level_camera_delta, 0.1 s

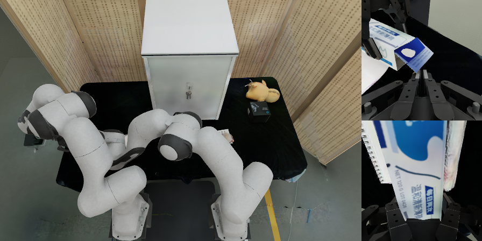R -490 1127 467, -41 90 16, 12 23 -97, 58. L -581 1134 478, 47 71 -52, -73 -1 -68, 5. Camera 1182, 1 86 52, 100 -1 0

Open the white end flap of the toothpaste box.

R502500502500500500500 L506464493501499499499
